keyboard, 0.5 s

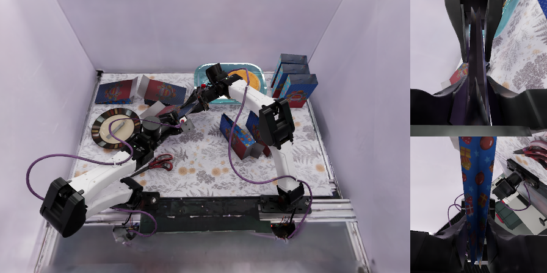R -71 736 538, -88 38 -28, 47 73 -50, 23. L -102 742 516, 54 22 81, 47 72 -51, 29. Camera 942, 1 87 49, 100 -1 0

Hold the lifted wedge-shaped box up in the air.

R> x23 L> a1 e1 z29
